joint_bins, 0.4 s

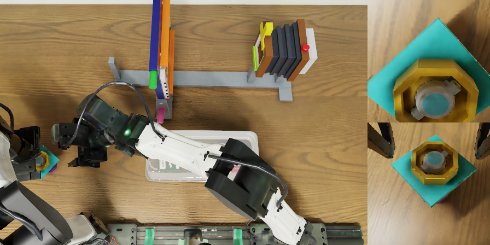R joints 61 128 99 -13 -30 -27, 213 309 129, -13 81 -57, 99 17 1, 73. L joints 39 86 59 -60 0 -60, 196 413 92, 1 3 -100, 99 16 2, 80. Camera 22 31 890, 33 -1 -94, 0 -100 1

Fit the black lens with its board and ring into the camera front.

128 128 128 128 128 128 199 124 115 151 108 127 135 216
